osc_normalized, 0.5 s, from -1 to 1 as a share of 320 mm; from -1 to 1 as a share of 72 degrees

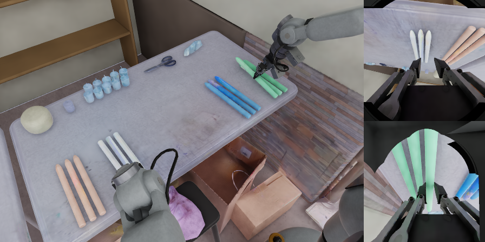R 676 -239 41, 33 2 -94, -7 100 0, 22. L 523 473 118, 63 -1 -78, -13 98 -12, 36. Camera 125 513 834, 52 -33 -79, -54 -84 -1

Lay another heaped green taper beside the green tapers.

[0.010, 0.001, -0.059, -0.001, -0.004, -0.002, 0.32, 0.000, 0.000, 0.000, 0.000, 0.000, 0.000, 0.26]
